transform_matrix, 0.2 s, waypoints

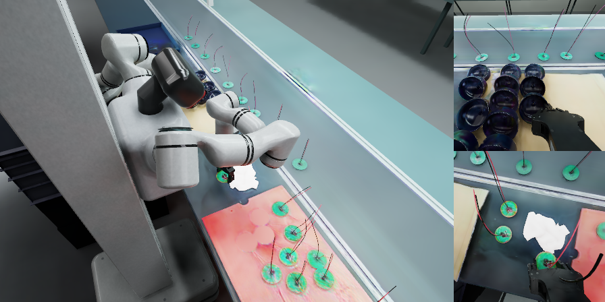R 193 -24 58, 0 1 -100, 24 -97 -1, 56. L 244 436 36, 54 1 -84, 1 -100 0, 3. Camera -69 -610 869, 29 62 -73, 91 -42 0
right matrix: 0.970 0.242 -0.002 0.193 0.242 -0.970 0.008 -0.024 0.000 -0.008 -1.000 0.058; gripper: 0.056
left matrix: 0.841 0.010 0.542 0.244 0.006 -1.000 0.009 0.436 0.542 -0.004 -0.841 0.036; gripper: 0.003

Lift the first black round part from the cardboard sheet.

right matrix: 0.966 0.259 -0.007 0.177 0.259 -0.966 0.017 0.037 -0.002 -0.019 -1.000 0.058; gripper: 0.049
left matrix: 0.841 0.008 0.541 0.245 0.005 -1.000 0.007 0.435 0.541 -0.003 -0.841 0.036; gripper: 0.000
